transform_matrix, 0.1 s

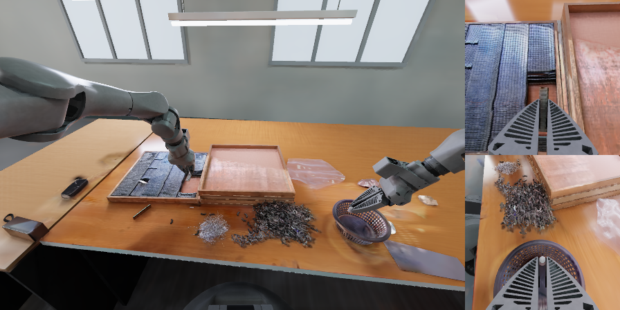R 345 -417 102, 17 48 -86, 94 -33 0, 12. L 571 223 92, 40 -3 -92, -8 -100 0, 12. Base. Camera -117 25 630, 84 0 -54, 0 -100 0
right matrix: 0.286 0.943 0.171 0.345 0.812 -0.333 0.479 -0.417 0.509 0.002 -0.861 0.102; gripper: 0.012
left matrix: 0.914 -0.082 0.398 0.571 -0.077 -0.997 -0.029 0.223 0.399 -0.004 -0.917 0.092; gripper: 0.012
base: 0.000 0.000 0.000

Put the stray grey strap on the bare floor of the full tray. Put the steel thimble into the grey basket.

right matrix: 0.272 0.948 0.167 0.343 0.815 -0.319 0.484 -0.413 0.512 0.004 -0.859 0.075; gripper: 0.005
left matrix: 0.915 -0.081 0.396 0.571 -0.074 -0.997 -0.033 0.218 0.398 0.000 -0.918 0.071; gripper: 0.006
